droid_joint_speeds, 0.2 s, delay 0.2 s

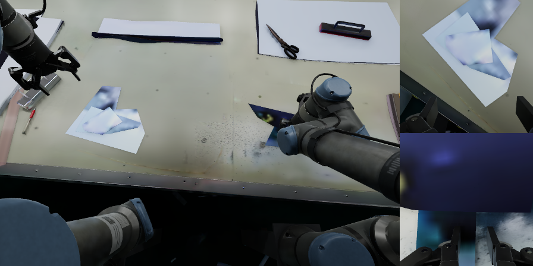R joints -76 -96 -135 -38 90 35, 412 -362 18, 1 0 -100, -36 -93 0, 32. L joints -62 -82 -103 -85 90 -9, 444 414 289, 0 0 -100, 58 -81 0, 87. Camera 72 0 757, 43 1 -90, 1 -100 -1

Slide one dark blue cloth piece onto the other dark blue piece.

[0.00, -0.02, 0.00, 0.02, 0.00, 0.00, 0.64, 0.00, 0.00, 0.00, 0.00, 0.00, 0.00, 0.00]
